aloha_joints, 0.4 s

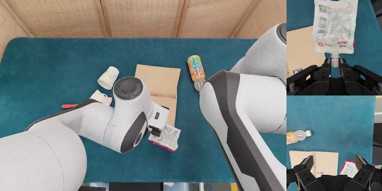R joints -6 -30 7 -148 4 119 44, 380 -235 294, 0 0 -100, -100 1 0, 85. L joints -31 -5 -6 -154 -21 150 43, 325 -16 127, -7 -16 -98, -95 30 1, 15. Camera 169 -10 868, 36 2 -93, 8 -100 1
[-0.544, -0.081, -0.106, -2.683, -0.363, 2.624, 0.753, 0.17, -0.105, -0.518, 0.129, -2.588, 0.072, 2.070, 0.768, 1.00]

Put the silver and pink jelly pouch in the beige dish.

[-0.463, -0.268, -0.013, -2.824, -0.327, 2.568, 0.835, 0.00, -0.105, -0.518, 0.129, -2.588, 0.072, 2.070, 0.768, 1.00]
